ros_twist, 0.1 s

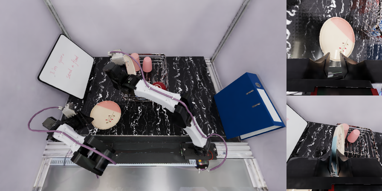R 400 145 279, 96 11 -26, 14 -99 7, 13. L 159 349 92, 76 -22 -61, 18 -83 53, 31. Camera -121 11 854, 51 1 -86, 0 -100 -1

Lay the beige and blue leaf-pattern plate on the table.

right_twist: {linear: {x: -0.056, y: -0.101, z: 0.076}, angular: {x: -0.32, y: 0.05, z: -0.01}}
right_gripper: {position: 0.000}
left_twist: {linear: {x: 0.037, y: -0.072, z: 0.029}, angular: {x: 0.10, y: 0.06, z: 0.06}}
left_gripper: {position: 0.032}
